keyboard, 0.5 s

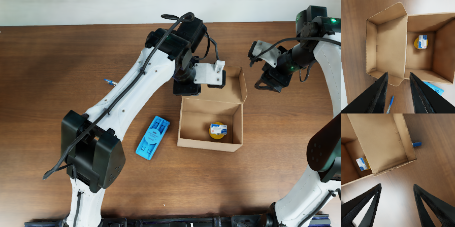R 280 630 354, -30 95 13, 46 2 89, 66. L 77 623 320, 37 92 9, -6 13 -99, 41. Camera 791, 1 94 35, 100 -1 0

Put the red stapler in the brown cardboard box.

L> a93 r16 w87 i7 q2 l4 z5
